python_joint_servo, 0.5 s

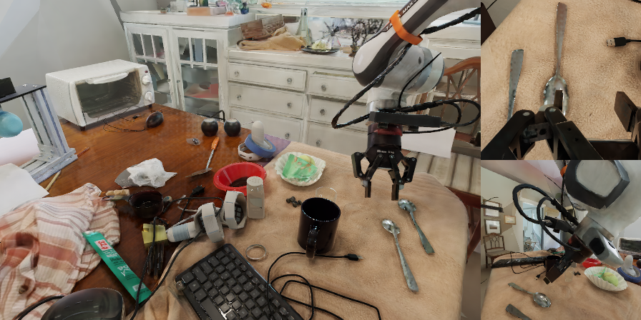R joints -8 19 -20 -128 32 110 14, 398 -100 90, -23 60 -77, 91 41 5, 56. Camera 378 533 518, 46 -72 -51, -85 -53 -2
arm.servo_j([-0.141, 0.330, -0.355, -2.233, 0.560, 1.923, 0.249])
arm.gripper.move(0.056)

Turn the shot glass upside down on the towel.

arm.servo_j([-0.123, 0.525, -0.308, -1.837, 0.485, 1.722, 0.346])
